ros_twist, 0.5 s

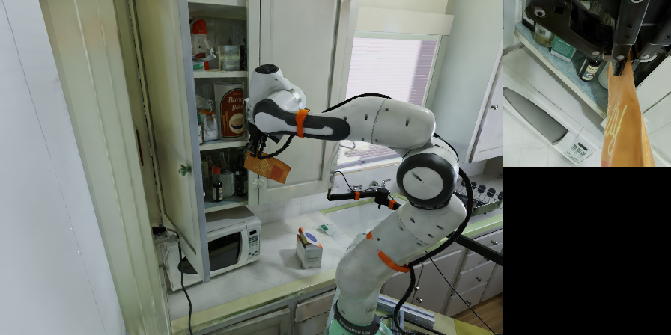R 441 -149 663, 30 -34 -89, -2 -93 35, 2. Camera 3 694 983, 44 -82 -37, -88 -47 0

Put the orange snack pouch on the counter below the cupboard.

twist: {linear: {x: -0.004, y: -0.006, z: -0.114}, angular: {x: -0.07, y: 0.24, z: 0.10}}
gripper: {position: 0.000}
